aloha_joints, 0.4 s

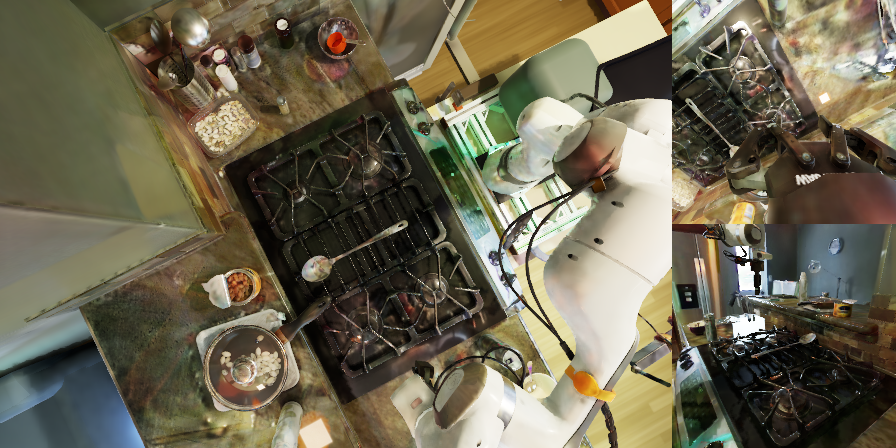R joints 26 16 4 -88 0 105 61, 565 325 261, -2 3 -100, 52 85 2, 66. Camera 585 -29 1058, -3 -6 -100, -89 45 0
[0.450, 0.279, 0.075, -1.544, -0.008, 1.836, 1.068, 0.75]

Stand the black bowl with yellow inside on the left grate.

[0.504, 0.322, 0.104, -1.525, 0.079, 1.749, 1.283, 0.76]
